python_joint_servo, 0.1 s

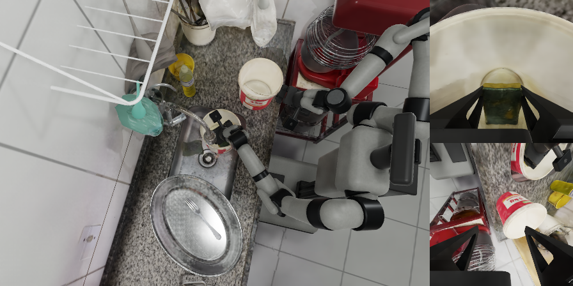R joints -127 73 -115 -148 32 67 -35, 236 -209 229, 29 -25 -92, 94 -10 32, 89. L joints -15 -3 -42 -88 12 66 2, 484 -120 -27, 39 -36 -85, -69 -72 -1, 64. Camera 401 246 1197, 7 -24 -97, -97 -22 -1
right.servo_j([-2.210, 1.278, -2.012, -2.586, 0.559, 1.171, -0.608])
right.gripper.move(0.089)
left.servo_j([-0.263, -0.053, -0.726, -1.536, 0.213, 1.151, 0.032])
left.gripper.move(0.064)

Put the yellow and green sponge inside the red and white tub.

right.gripper.move(0.090)
left.servo_j([-0.251, -0.063, -0.725, -1.455, 0.191, 1.082, 0.003])
left.gripper.move(0.060)
